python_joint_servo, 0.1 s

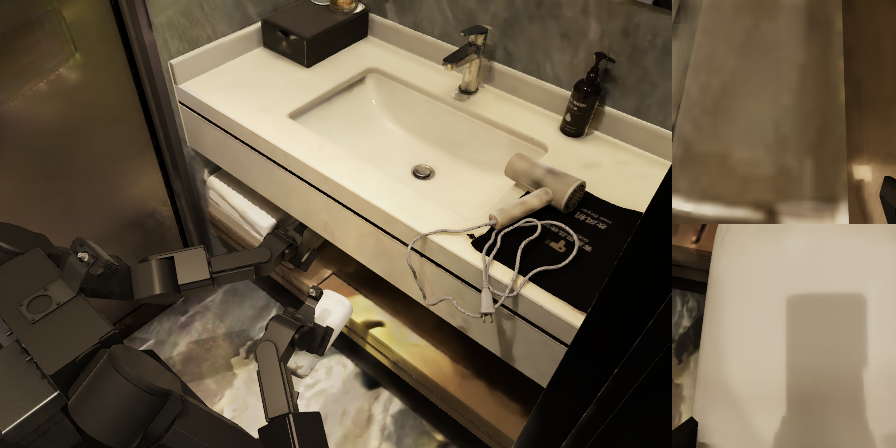R joints -29 40 50 -119 -37 -43 69, 536 -183 -333, 60 14 -79, 22 -97 0, 78. L joints 43 5 -37 51 6 37 -59, 743 82 -413, 62 24 -75, 12 -97 -21, 99. Torso joints 260. Base. Camera 42 -709 760, 52 47 -71, 68 -74 0
right.servo_j([-0.498, 0.702, 0.877, -2.075, -0.643, -0.759, 1.197])
right.gripper.move(0.078)
left.servo_j([0.748, 0.080, -0.644, 0.891, 0.109, 0.647, -1.021])
left.gripper.move(0.099)
torso.move(0.260)
base.move(0.000, 0.000, 0.000)

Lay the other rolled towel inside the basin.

right.gripper.move(0.038)
left.servo_j([0.750, 0.080, -0.644, 0.879, 0.109, 0.646, -1.016])
